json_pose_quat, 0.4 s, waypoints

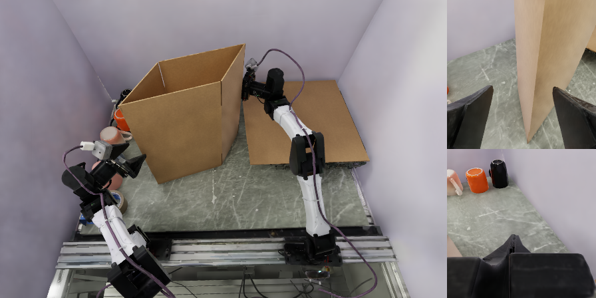R 600 1 238, 37 93 1, 93 -37 0, 0. L 258 318 272, 85 -52 6, -52 -85 -1, 76. Camera -178 9 956, 55 2 -83, 3 -100 0
{"right": {"position": [0.600, 0.001, 0.238], "rotation": [0.398, -0.584, -0.394, -0.587], "gripper": 0.000}, "left": {"position": [0.258, 0.318, 0.272], "rotation": [0.193, 0.660, -0.191, 0.701], "gripper": 0.076}}

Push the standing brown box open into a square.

{"right": {"position": [0.602, 0.005, 0.189], "rotation": [0.426, -0.570, -0.423, -0.561]}, "left": {"position": [0.258, 0.352, 0.227], "rotation": [0.115, 0.675, -0.117, 0.720], "gripper": 0.024}}
